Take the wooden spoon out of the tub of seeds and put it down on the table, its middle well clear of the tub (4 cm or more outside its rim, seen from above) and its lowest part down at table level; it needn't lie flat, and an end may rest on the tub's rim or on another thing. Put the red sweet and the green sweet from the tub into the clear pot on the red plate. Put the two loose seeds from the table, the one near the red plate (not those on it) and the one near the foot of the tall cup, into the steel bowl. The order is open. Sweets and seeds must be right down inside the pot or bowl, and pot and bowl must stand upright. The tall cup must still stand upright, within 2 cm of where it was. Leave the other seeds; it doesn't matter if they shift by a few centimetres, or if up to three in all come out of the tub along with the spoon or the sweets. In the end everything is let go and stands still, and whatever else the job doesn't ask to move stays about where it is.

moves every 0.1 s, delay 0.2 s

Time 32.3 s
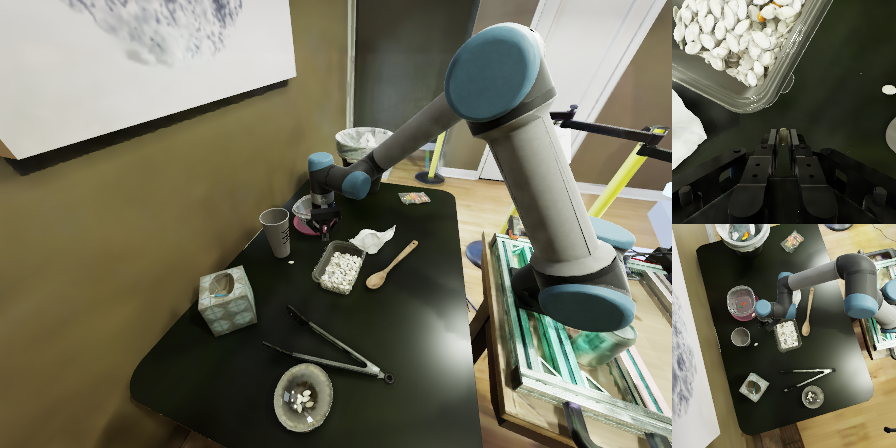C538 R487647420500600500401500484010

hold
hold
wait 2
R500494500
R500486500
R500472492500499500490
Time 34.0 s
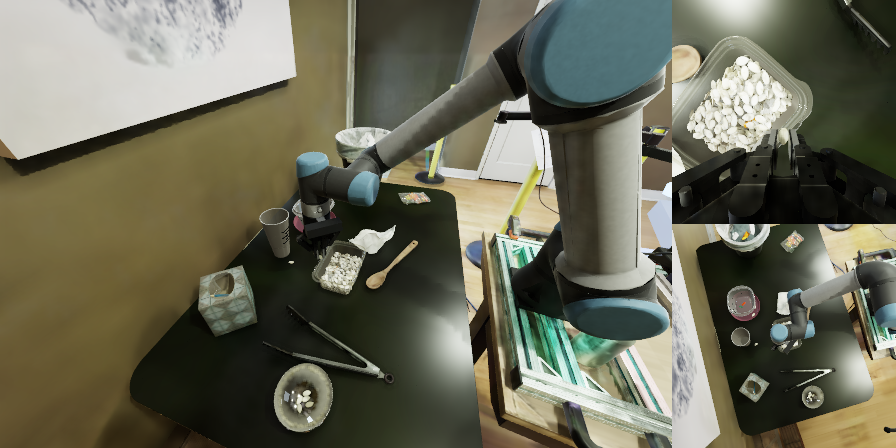C538 R485632377500600500408500462010

R496498425500489500490
R497498426500489500490
R497498426500489500490
R496497426500489500490
R496498425500489500490
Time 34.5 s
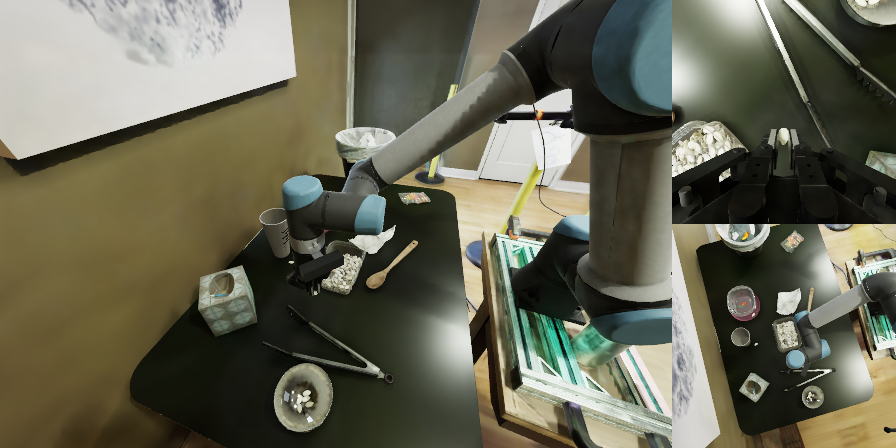C538 R483631343500600500416500446010

R496499425500489500490
R496500426500489500490
R496506430500490500490
R496513434500490499490
R498530452500493499490
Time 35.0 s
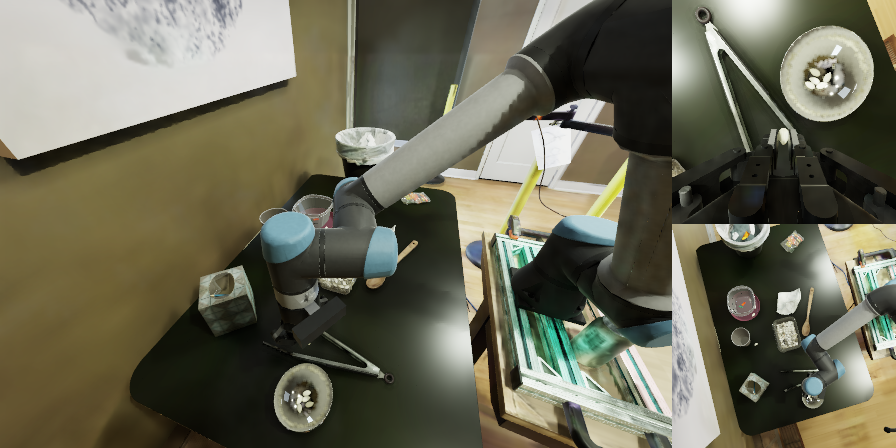C538 R481630310499600500426500432010

R498543467500495499490
R500553487
R500554494
R501543499
R501532499
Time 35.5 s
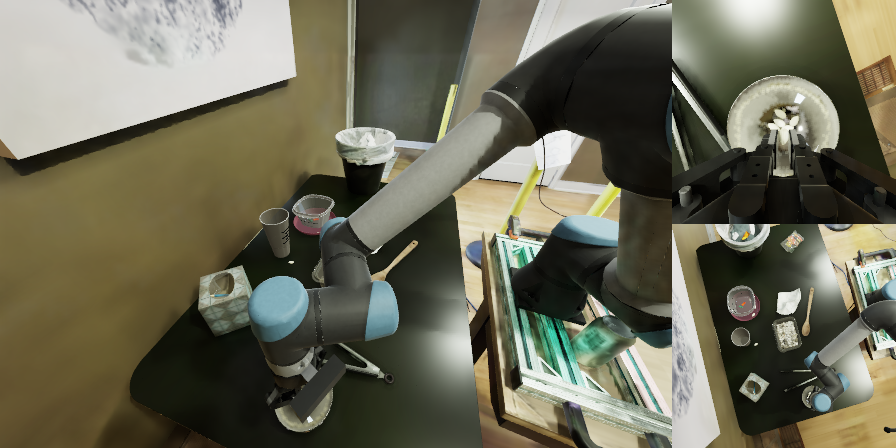C538 R480647297500600500431500427010

R502516500
R502509500
R502504500500500500514
R502503500500500500512
R502503500500500500512
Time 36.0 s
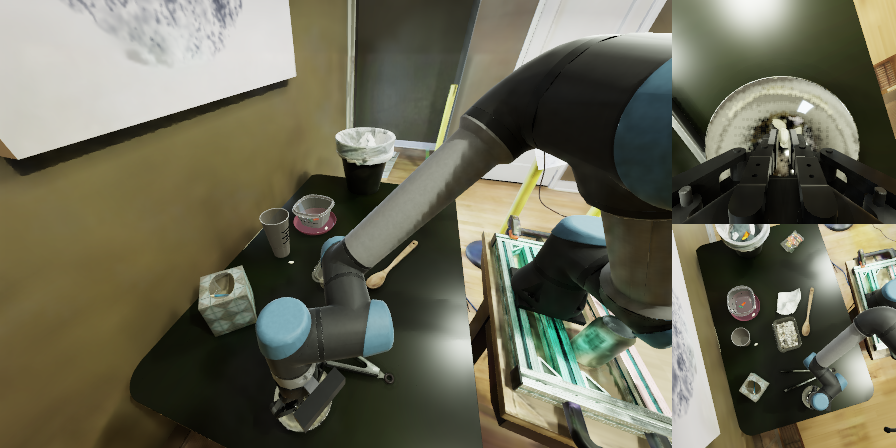C538 R480654296500600500431500427010

R501502500
hold
hold
hold
hold
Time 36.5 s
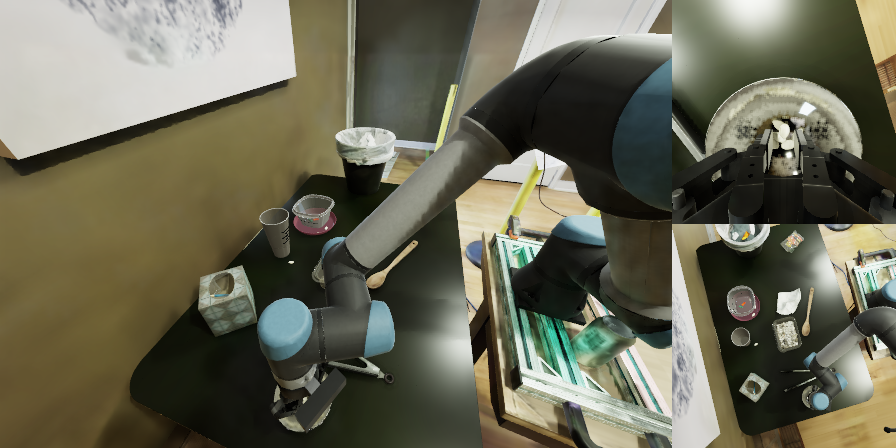C538 R480654297500600500431500427022

R500492500
R501484500
R499465505500499500500
R496450510501498501500
R490450530503494503500
R485461546504491506500
R480481565505487507500
R478493572505486508500
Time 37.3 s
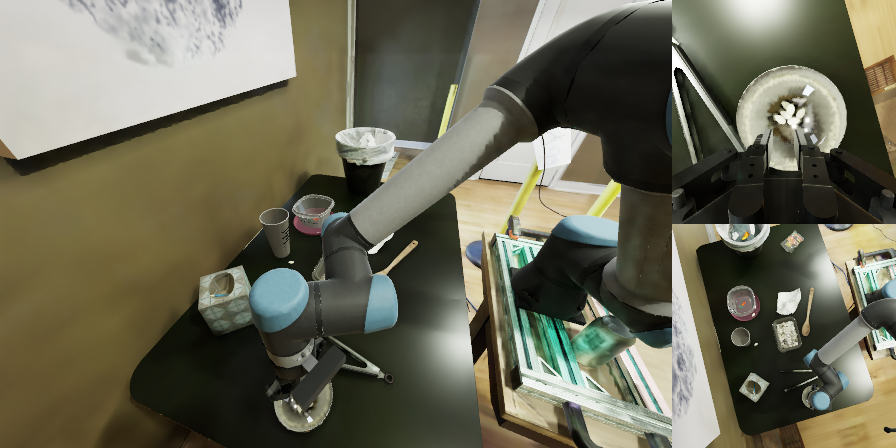C538 R478638305498600503436501423022

R477502577506486509500
R477504576505486509500
R478507576505486509500
R479509576505485508500
R480512575504486509500
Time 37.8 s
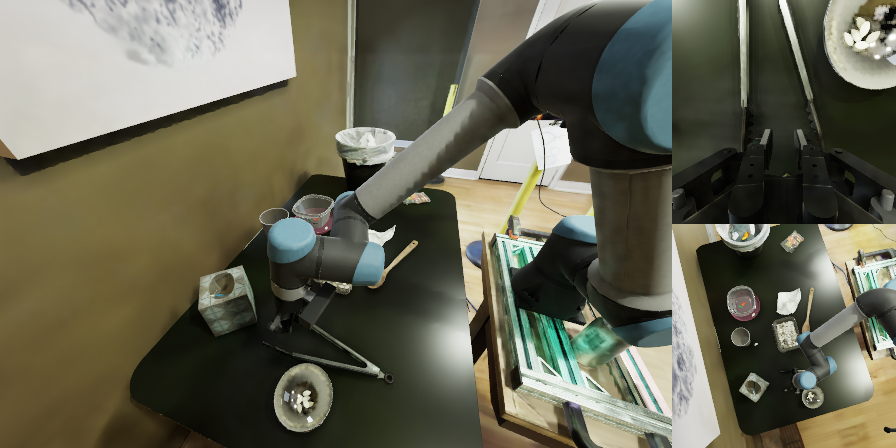C538 R468638337483598509455500411022

R479513575504486509500
R480516575503486509500
R480516574503485509500
R481516569502487509500
R481514565501488508500
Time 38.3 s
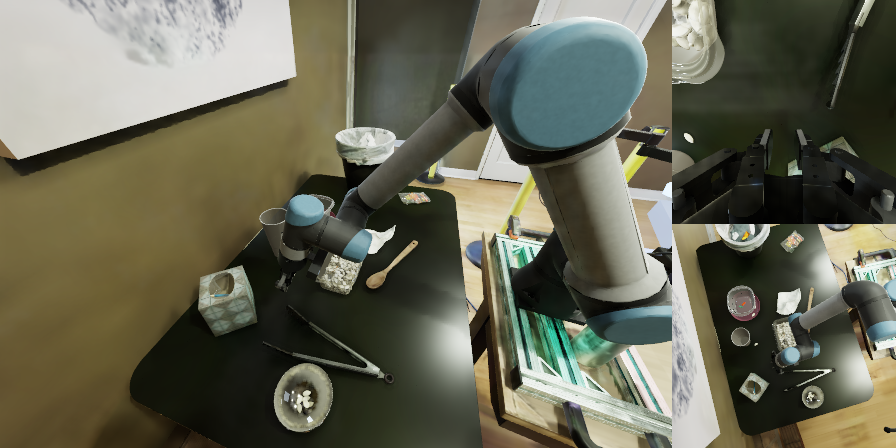C538 R459644370467594509476501403022

R487510547501491506500
R491506533501494504500
R496502515501498502500
R497500508
R499499503
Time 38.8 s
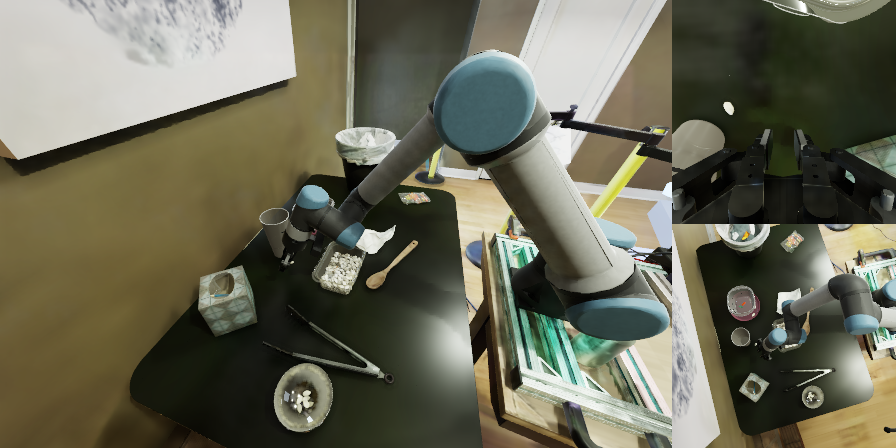C538 R453649389459591505489501401022

R499499502
R500499502
R500499502
R500499502
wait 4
R501502507
R503505514
R507511529500501500500
R510515540500502500500
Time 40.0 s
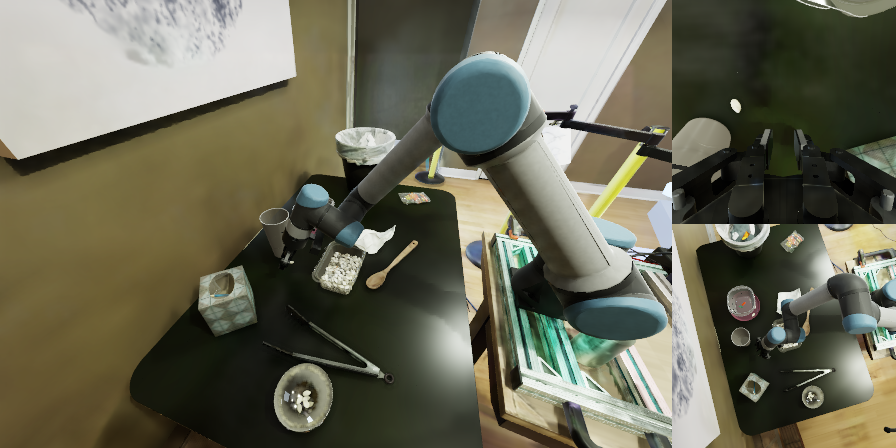C538 R453650392458591505489501401022

R505520535
R498522523
R494519508
R496514504
R498507500
